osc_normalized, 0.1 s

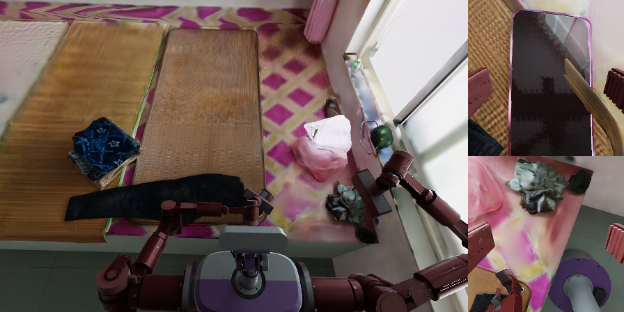R 334 -476 387, 13 -23 -96, -95 -30 -6, 92. L 451 -123 37, 36 -27 -89, -60 -80 0, 92. Camera -2 55 1310, 50 -1 -87, 1 -100 2

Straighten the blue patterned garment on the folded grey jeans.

[0.000, 0.000, 0.000, 0.000, 0.000, 0.000, -1.00, 0.001, -0.002, -0.031, 0.000, 0.000, 0.000, -1.00]
